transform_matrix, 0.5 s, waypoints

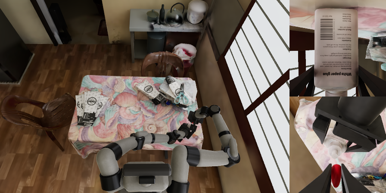R 403 -359 168, 1 0 -100, 39 92 1, 14. L 402 -362 79, 62 -64 -45, 72 69 1, 55. Camera -117 24 1318, 54 -3 -84, -1 -100 2
right matrix: -0.919 0.393 0.006 0.403 0.393 0.919 0.004 -0.359 -0.004 0.006 -1.000 0.168; gripper: 0.014
left matrix: -0.306 0.725 0.617 0.402 0.333 0.689 -0.644 -0.362 -0.892 0.009 -0.453 0.079; gripper: 0.055

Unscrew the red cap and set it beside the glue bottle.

right matrix: -0.919 0.395 0.002 0.402 0.395 0.919 0.001 -0.360 -0.002 0.001 -1.000 0.167; gripper: 0.000
left matrix: -0.306 0.725 0.617 0.402 0.333 0.688 -0.644 -0.363 -0.892 0.008 -0.452 0.079; gripper: 0.085
